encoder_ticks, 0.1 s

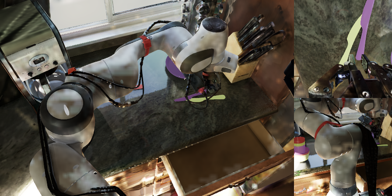R joints 27 77 -90 -110 80 107 4, 473 -440 271, 5 -19 -98, 100 6 4, 21. Camera -6 -8 1007, 56 -20 -80, -33 -94 0
2358,2921,1027,800,2963,3262,2093,21

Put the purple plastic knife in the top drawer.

2333,2922,1030,855,2937,3230,2132,21
